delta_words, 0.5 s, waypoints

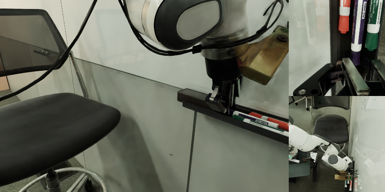R 207 209 435, 31 91 29, -66 42 -62, 29. Camera 336, 0 37 93, 100 1 0

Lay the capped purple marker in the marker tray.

R left 10 up 27 near 10 tipaway 0 close 1
